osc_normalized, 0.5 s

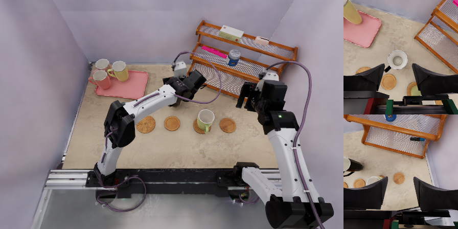R 290 -331 247, 81 -16 -57, -20 -98 -1, 77. L 409 -23 177, 81 19 -55, 26 -96 5, 85. Camera -109 11 851, 48 -1 -88, 0 -100 0

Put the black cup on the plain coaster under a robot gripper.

[0.085, 0.896, -0.115, -0.006, 0.030, -0.114, -1.00, 0.441, 0.737, -0.099, 0.010, 0.012, 0.309, -1.00]
